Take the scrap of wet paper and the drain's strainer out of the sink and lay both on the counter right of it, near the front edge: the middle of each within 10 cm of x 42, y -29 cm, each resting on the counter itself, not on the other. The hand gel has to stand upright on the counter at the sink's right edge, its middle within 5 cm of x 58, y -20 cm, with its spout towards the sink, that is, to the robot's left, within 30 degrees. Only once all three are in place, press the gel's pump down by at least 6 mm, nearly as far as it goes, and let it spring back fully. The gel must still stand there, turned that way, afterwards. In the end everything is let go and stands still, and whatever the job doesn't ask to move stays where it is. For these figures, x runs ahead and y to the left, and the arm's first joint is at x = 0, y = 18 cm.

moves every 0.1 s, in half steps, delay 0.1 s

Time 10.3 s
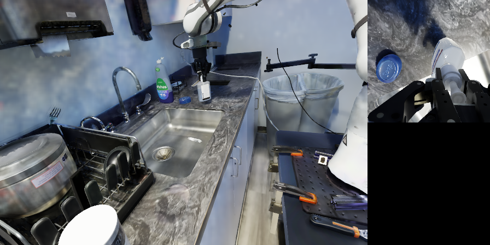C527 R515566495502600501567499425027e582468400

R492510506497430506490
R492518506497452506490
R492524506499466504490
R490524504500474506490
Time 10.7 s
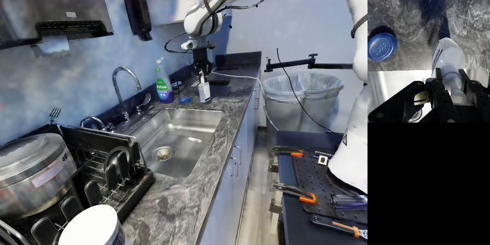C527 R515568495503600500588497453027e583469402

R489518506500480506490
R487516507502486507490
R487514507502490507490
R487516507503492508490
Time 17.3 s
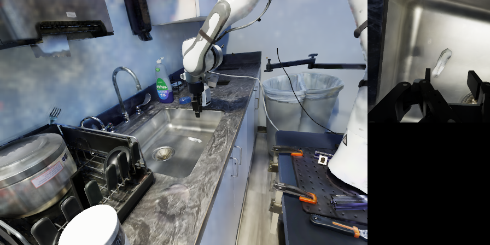C527 R503601458500600499472499404054e574467392

R454562519501534501500
R455560518501534501500
R462550516500526500500
R463546515501522499500
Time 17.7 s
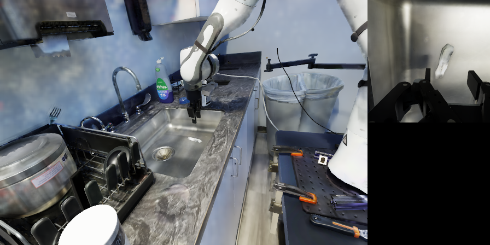C527 R500608459500600499456499410054e569472394

R466540515501520499500
R468538513503518500500
R469536512501516499500
R472536512501514499500
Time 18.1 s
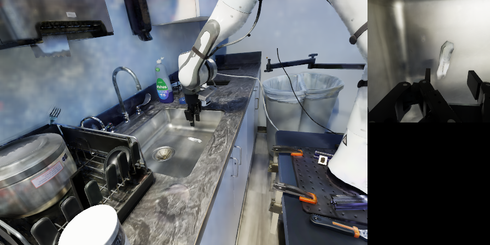C527 R498612459500600499448499414054e566475395

R472532512500512500500
R472532512500512500500
R473532510500512500500
R475530512501510499500
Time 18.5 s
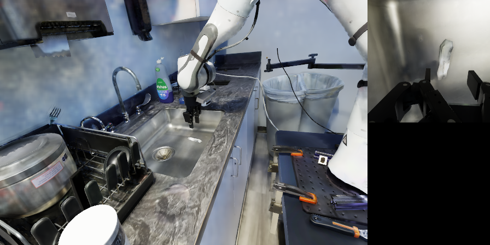C527 R496615460500600499444499417054e564477395

R476526510503508500500
R477520509
R480518509
R482516507
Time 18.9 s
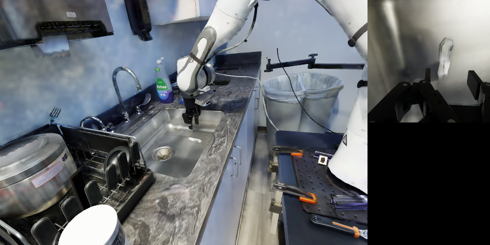C527 R495616460500600500441499419054e563478396

R483516509
R485514507
R489512506
R494506503
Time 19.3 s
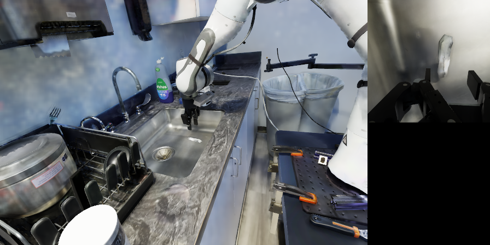C527 R494618460499600500440500420054e562480396

hold
hold
R503496500
R504496499
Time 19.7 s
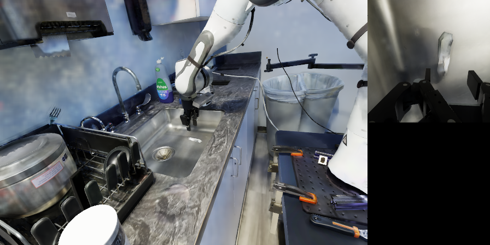C527 R493619461499600500440500420054e561481397

R504496499
R504496499
R504496499
R504496499
R504496499
R504496499
R506508497
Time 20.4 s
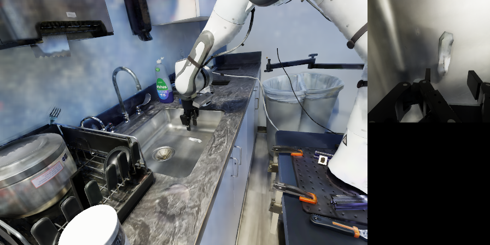C527 R493619461500600500440500420054e561482397

R506520497
R507548496499502499495
R507576496499504499495
R504594499500506500495
R497600503
R492586509
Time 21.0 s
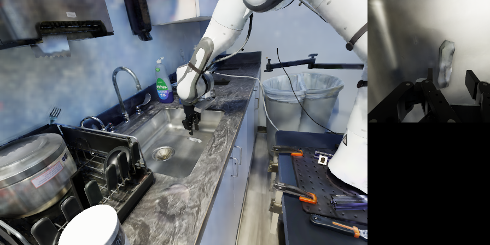C527 R495627459501600499439500421048e559485398

R487570510
R486548512
R485530510
R485518510501502504493
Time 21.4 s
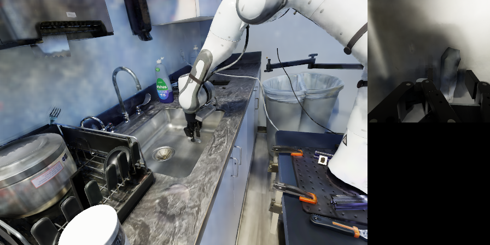C527 R496636459502600500438501421048e557491400

R486512509501502504493
R487512507501500504488
R490514507500500503494
R492514506500500503488
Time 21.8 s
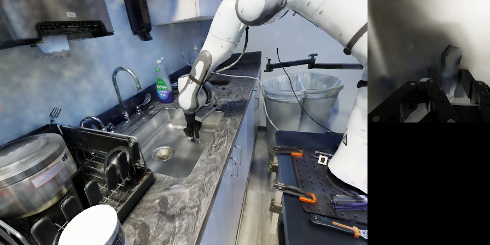C527 R495636460502600500438501421037e557492400

R492514506500500503493
R493510504500500503487
R496510501500500503492
R499504499500500503487
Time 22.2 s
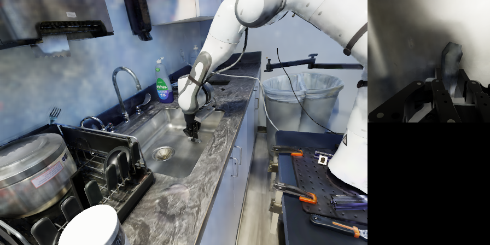C527 R494637460501600500438501421024e556492401

R501504499499500501492
R503504497499500501478
R503504497499500501478
R503504497499500501478
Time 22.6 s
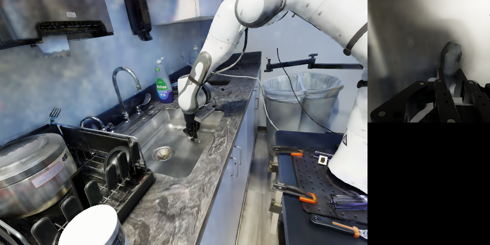C527 R494637461501600501438501421021e556493401

R503504497
R503504497
R503504497
R503504497
R503504497
R503504497
R503490497
R503474497
R503446497
R503418494
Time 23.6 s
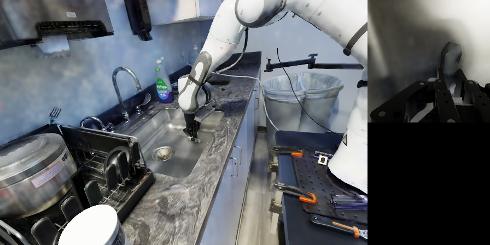C527 R494636461500600501438501422021e557492401

R503416491
R510422484
R517444480496500496490
R519462477494500494490
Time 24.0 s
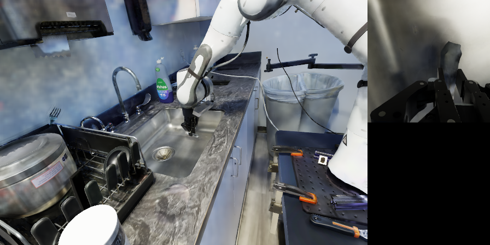C527 R492629463498600502438500422021e558489400

R519474477494500494490
R518478479496500496490
R517478480496500496490
R515476481
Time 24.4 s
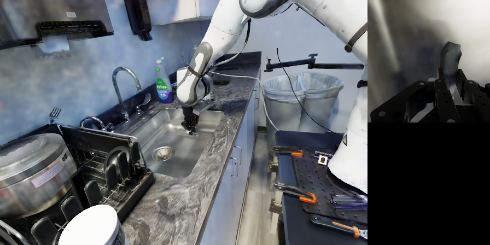C527 R492628462498600502438500422021e559487399

R512476484
R508480489
R504488493
R501498496
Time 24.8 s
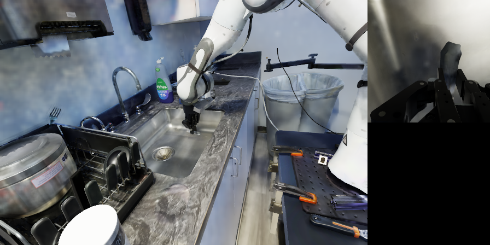C527 R494625461500600500438500422021e560485398

R500504497
R497508500
R496506501
R496504504
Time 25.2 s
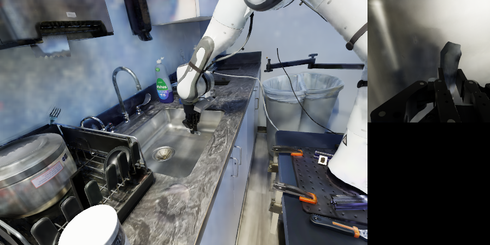C527 R495624460500600500438500422021e560483398

R496504504
R497504506
R496504504
R497504506
R496504504
R500498506
R506490506
R518470507
R533450507
R555414503
R576386499
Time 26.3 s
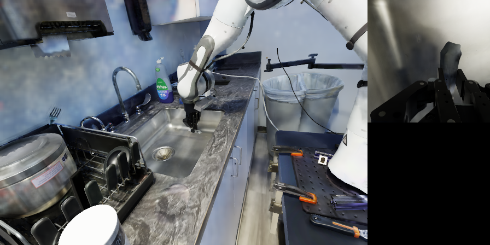C527 R496622461500600501437501422021e562481397

R593366493
R604358487
R603374480496494499490
R600396474496494499490
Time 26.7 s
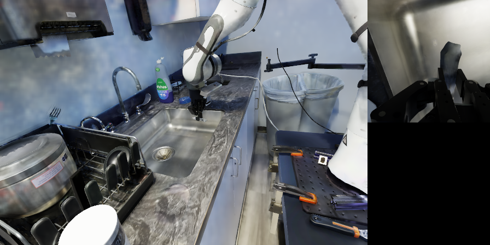C527 R505605464499600501436501423021e570470393

R603426466497494500490
R607450462
R608462460
R607468464
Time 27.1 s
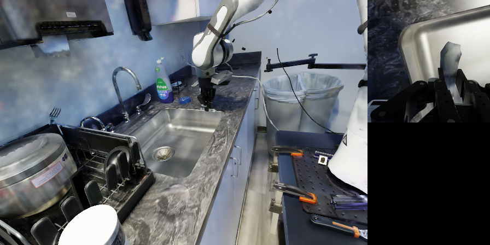C527 R518595462500600500437500423021e580461388

R604468470
R595472489
R586476506
R571484536
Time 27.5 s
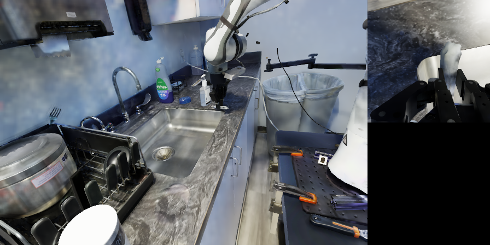C527 R532592460501600499437499423021e587456384

R559490560
R551496574
R542498586
R537504594
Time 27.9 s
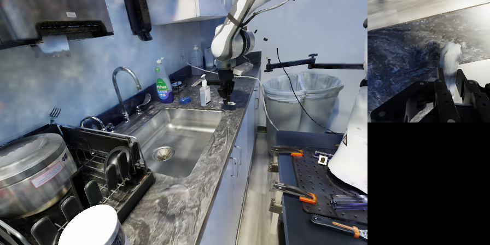C527 R542590467500600500437500422021e590455385

R534508597
R534510597
R534510597
R534510597
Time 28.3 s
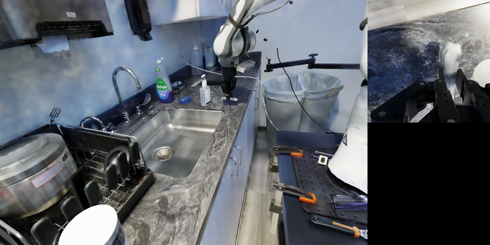C527 R548591480499600501437500423021e590458391

R535508598
R535508598
R535508598
R535510598
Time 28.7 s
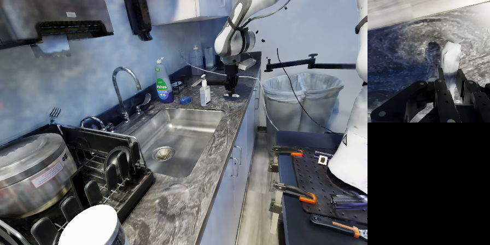C527 R554591494499600501437500422021e589463398

R534510600
R533510596
R524508573
R518514562
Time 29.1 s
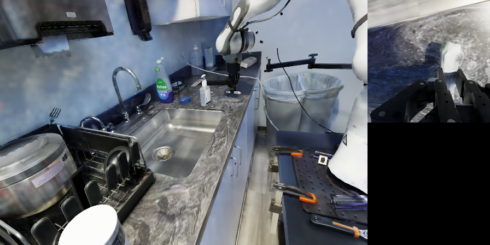C527 R559592507499600501437501422021e589469405

R513518552
R510516541
R508522530
R506524520
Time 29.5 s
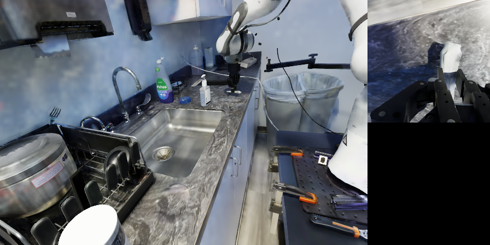C527 R561594513500600501437501422021e589473409

R503526511
R502518510
R500516508
R499514507
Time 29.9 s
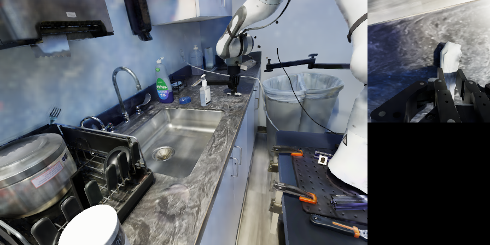C527 R562598514500600500437500422021e588476411

R500516506
R499516504
R497514506
R496510507
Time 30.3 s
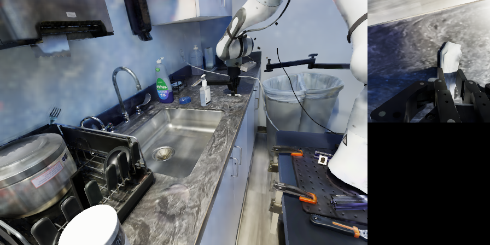C527 R562600513500600499437500422021e588476412

R497508509
R496506510501496501518
R496504510501496501518
R496504510501496501518
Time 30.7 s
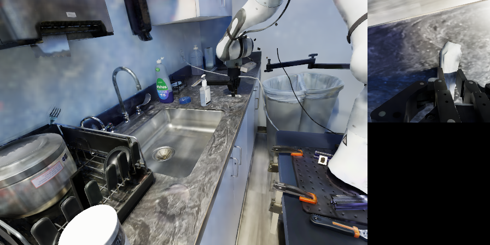C527 R562600513501600499437499422025e587477412

R496504510503496503510
R497504509
R499502507
R501502504
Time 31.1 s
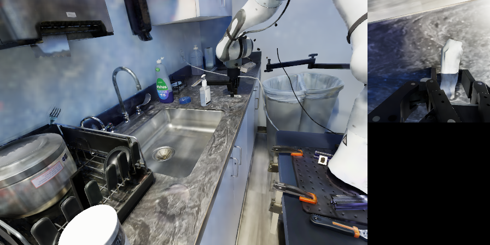C527 R561601514500600500438500421039e587477412

hold
hold
hold
hold
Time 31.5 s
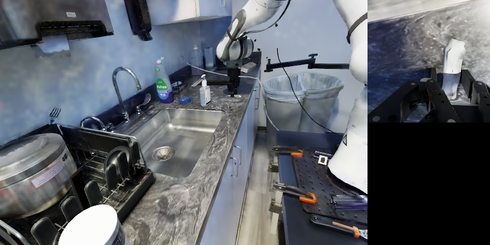C527 R562601514499600500438500421039e588477413

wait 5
R500492500
R500484500
R496468493
R493456485
R482450461
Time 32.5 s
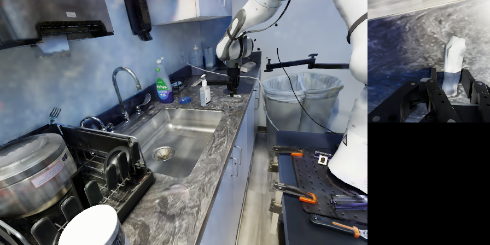C527 R561600515499600501439500421039e588477412

R474450441497498500500
R465460413497496500500
R460470395497496500500
R462476387499498501500
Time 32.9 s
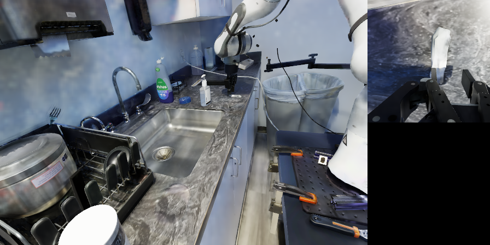C527 R556595511497600501441499419039e588473409

R462480387501498501500
R464482387501498501500
R464482387501498501500
R466482389501498501500
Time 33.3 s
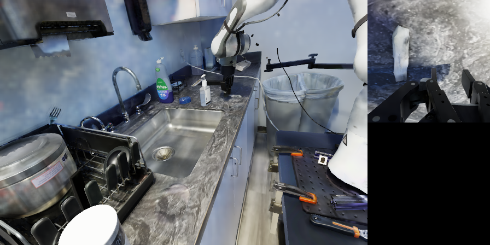C527 R547593498495600501444498417039e587467402

R466480389503500503500
R466480392503500503500
R466482392503500503495
R466482392503498503495
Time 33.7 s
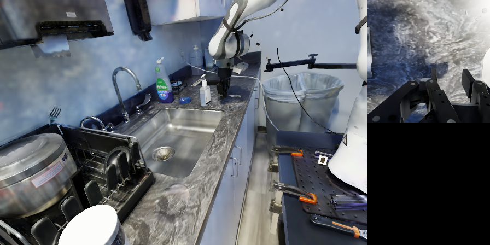C527 R539592485493600502447498415038e587462395

R466482394
R462488402504498501500
R456492410504498501500
R447502423504498501500
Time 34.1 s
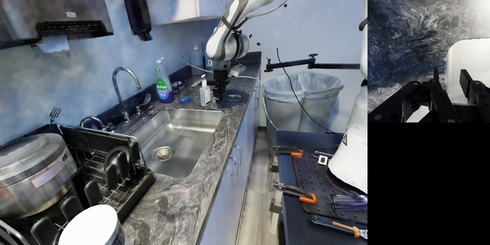C527 R531592472491600503449497414034e587458389

R441510434504498501500
R437516444504498501500
R433522451503498500500
R430530457503498500500
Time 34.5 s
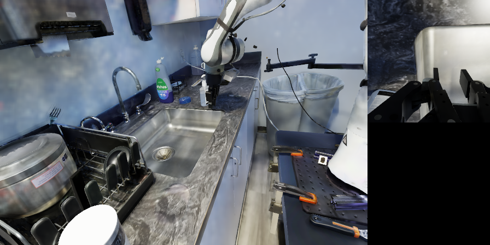C527 R520593463488599504452498412034e585458387

R426534461503498500500
R420536467504498501500
R418536470504498501500
R416534472504498501500
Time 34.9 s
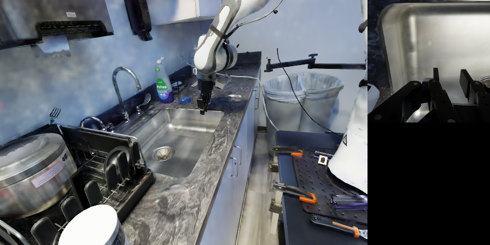C527 R508597457486599504455497411034e580460387

R416534472503498500494
R415534473503496500494
R416534474506496500500
R415536476506496500500
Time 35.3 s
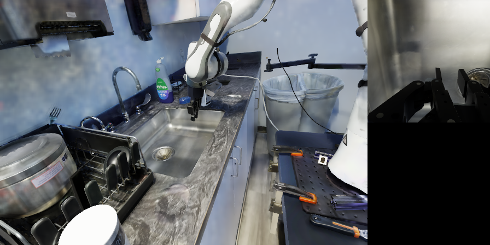C527 R495601451484599505457497410028e574464388

R415536473506498500500
R413536472504498501500
R412538473504498501500
R413540474506496500500
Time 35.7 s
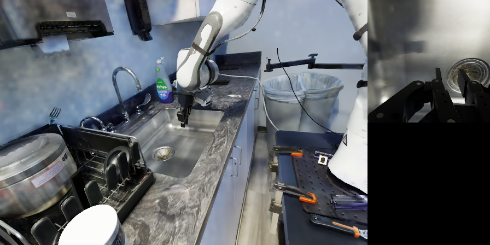C527 R482606446481598505460497408028e567470388

R415542476506496500500
R419552477
R425560480
R432564484
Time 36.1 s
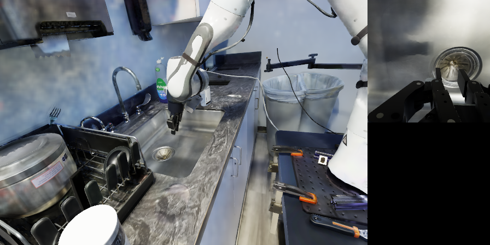C527 R470611441480598506463498407028e560476388

R450550494
R458546498506502497500
R465542502506502497500
R469538500506502497500
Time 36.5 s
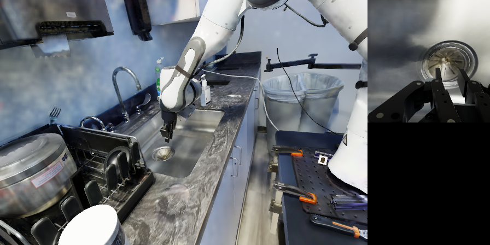C527 R462619438479598505463497407028e554483389

R472534500506502497500
R477530500506502497500
R482526502506502497500
R483522503507502496500
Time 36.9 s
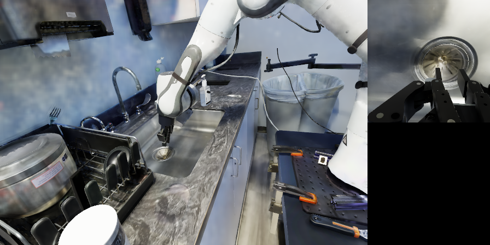C527 R458623437479598505463497407028e551488389

R486520503507502496500
R487518502507502496500
R490514502506502497500
R493512504506502497500
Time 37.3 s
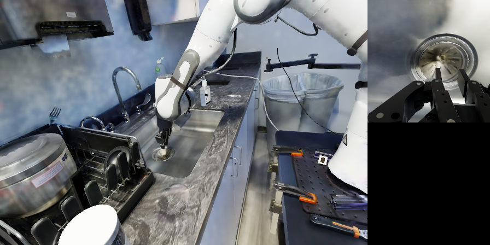C527 R456626436479598505463497407028e549491389

R496512504506502497500
R497508506506502497500
R499508504504500496500
R500504503504500496500
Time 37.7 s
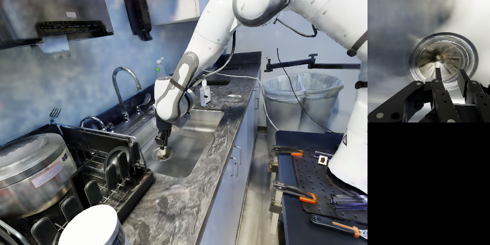C527 R455627436479598505463497407028e548492389

R500504503504500496500
R501504501504500496500
R504504501504500496500
R504504501504502496500
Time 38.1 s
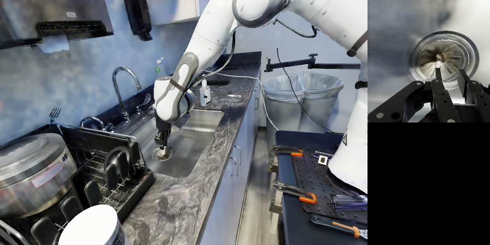C527 R454627436479598506463498407028e548493389

R503502500
hold
hold
hold
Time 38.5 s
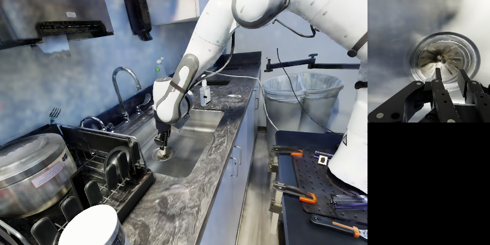C527 R454627436480598508462500407028e547493388

hold
hold
hold
hold
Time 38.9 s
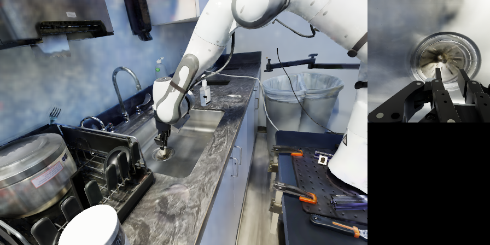C527 R455627436480598508462500408028e547493388

hold
R499510501
R496522501
R490546504
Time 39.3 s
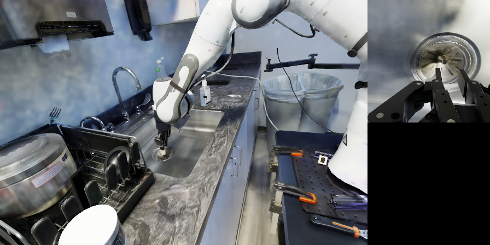C527 R455628436481598508462500408028e547494388

R485566507
R483574509
R479572510
R479556510
